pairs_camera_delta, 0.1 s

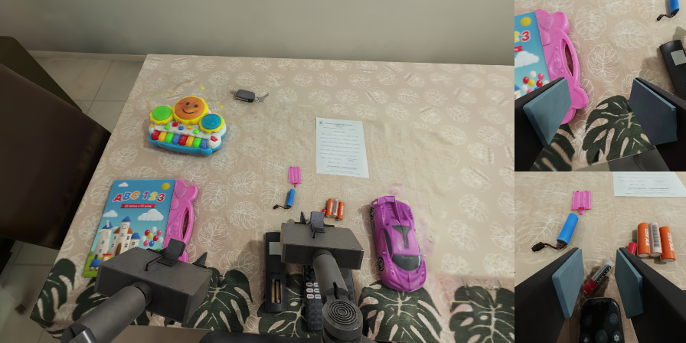R 133 123 587, 6 -27 96, 100 8 -4, 30. L -145 176 483, 15 0 99, 96 23 -14, 59. Camera 608, 0 -48 -88

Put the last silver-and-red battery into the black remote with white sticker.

R: position x=+0 y=+0 z=+0 rotation rx=+0.1 ry=-0.1 rz=+0.0 grip=+1 | L: position x=+0 y=+0 z=+0 grip=-2
